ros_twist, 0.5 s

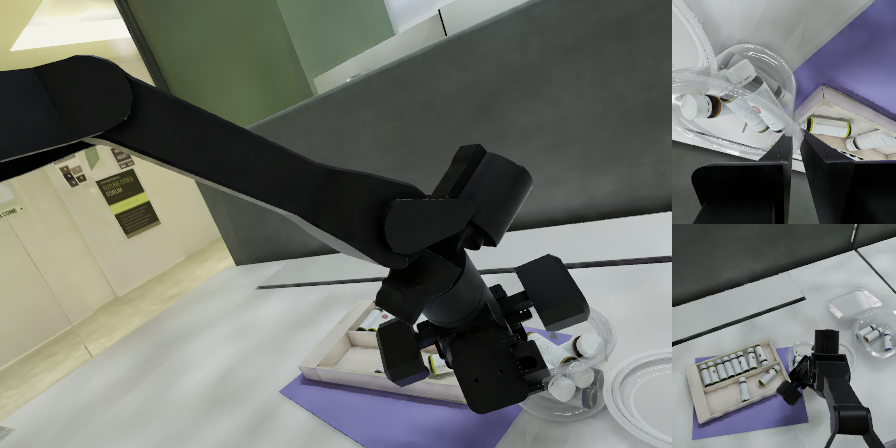R 440 -173 73, 56 10 -82, -40 91 -15, 4. Camera 74 -336 359, 75 61 -25, 51 -78 -37

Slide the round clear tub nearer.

twist: {linear: {x: -0.016, y: 0.001, z: -0.006}, angular: {x: 0.00, y: -0.01, z: 0.00}}
gripper: {position: 0.027}
